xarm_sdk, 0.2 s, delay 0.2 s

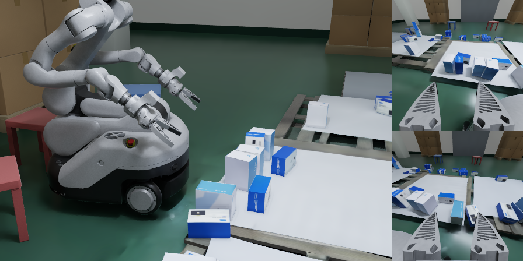R 350 -278 324, 79 -1 -61, -1 -100 1, 119. L 337 276 306, 77 2 -63, 1 -100 -2, 119. Base. Camera 721 -1852 948, -17 92 -34, 98 18 0
right.set_servo_cartesian([349.7, -277.9, 323.7, 179.4, -52.6, -0.1])
right.set_gripper_position(842)
left.set_servo_cartesian([337.4, 276.0, 306.0, -178.3, -50.7, -0.8])
left.set_gripper_position(841)
base.move(0.0, 0.0, 0.0)

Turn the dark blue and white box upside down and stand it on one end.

right.set_servo_cartesian([349.6, -277.9, 323.8, 179.3, -52.6, -0.1])
left.set_servo_cartesian([337.4, 276.0, 306.1, -178.3, -50.8, -0.8])
left.set_gripper_position(840)
base.move(7.3, 0.2, 2.2)
